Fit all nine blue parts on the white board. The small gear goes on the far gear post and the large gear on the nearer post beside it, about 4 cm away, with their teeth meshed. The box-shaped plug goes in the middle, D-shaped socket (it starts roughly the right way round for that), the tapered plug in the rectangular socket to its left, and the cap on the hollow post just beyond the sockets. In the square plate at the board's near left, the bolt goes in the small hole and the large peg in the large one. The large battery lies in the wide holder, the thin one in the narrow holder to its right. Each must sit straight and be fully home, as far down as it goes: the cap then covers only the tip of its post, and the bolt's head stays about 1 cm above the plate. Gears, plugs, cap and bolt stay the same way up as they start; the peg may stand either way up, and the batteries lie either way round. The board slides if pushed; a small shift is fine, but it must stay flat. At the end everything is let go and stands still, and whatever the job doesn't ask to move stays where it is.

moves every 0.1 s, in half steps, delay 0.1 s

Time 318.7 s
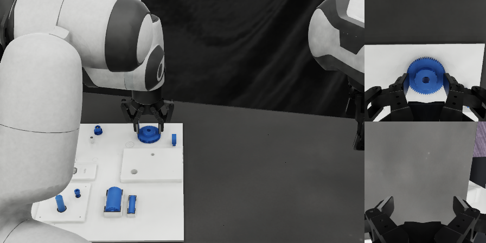C542 R579653409502600502489502401085e566572290 L479722486499600500600501500050e463588394

hold
hold
hold
hold
hold
L500500498498500500460
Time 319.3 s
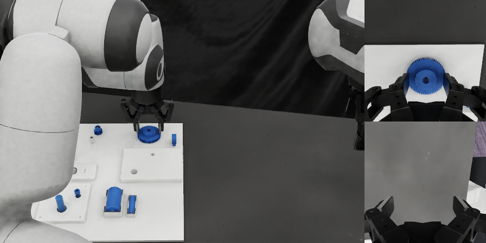C542 R579653409502600502489502401085e566572290 L479722486500600500600500501050e463588394

L498500500498500500460
L498500500498500500460
L498500500498500500461
L500500498498500500469
L500502498498500500469
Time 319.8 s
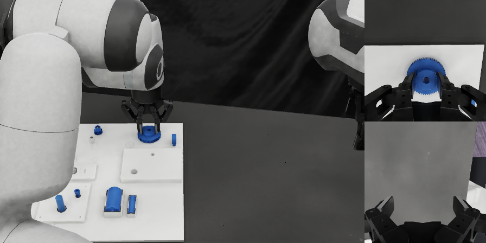C542 R579653409502600502489502401085e566572290 L478722486500600500600500500031e463588394

L500486498498500500469
L500470498
L484446497
L468426492500502500490
L437432483
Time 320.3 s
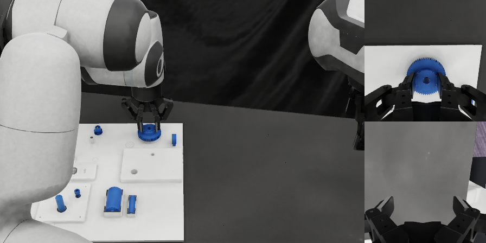C542 R579653409502600502489502401085e566572290 L478720486501600500600499500031e462587393

L413446474500504502490
L396466463
L390482455
L392490453500504504490
L402490457
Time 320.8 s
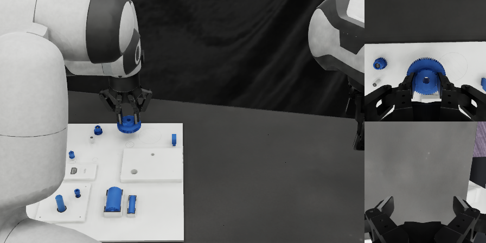C542 R579653409502600502489502401085e566572290 L464713485501600499600499499031e456582390

L428490465
L441490471
L451492474504504502490
L455492476504504502490
L459494478504504502490
